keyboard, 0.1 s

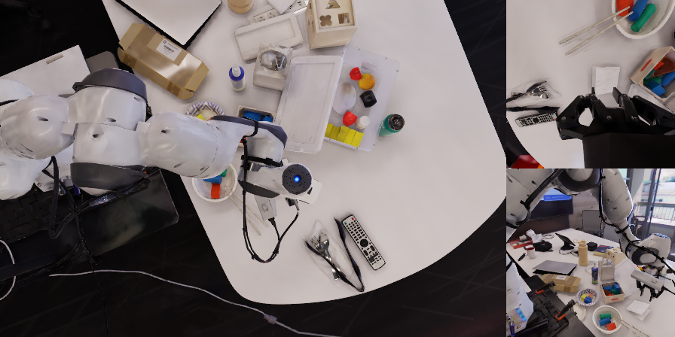R 96 1204 27, -2 100 -2, -35 1 94, 46. Camera 1342, 0 100 6, 100 0 0

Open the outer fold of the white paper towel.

> d2 f2 s1
